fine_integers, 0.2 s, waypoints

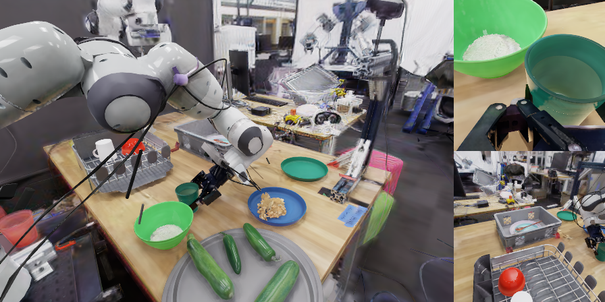R 472 64 37, -85 17 -50, 19 98 1, 65. Camera 235 -523 502, 51 75 -43, 81 -58 -5
47168,6416,3673,-1962,-20907,-1200,6541

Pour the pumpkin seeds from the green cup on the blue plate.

46447,6553,3998,-1999,-20887,-1203,2588
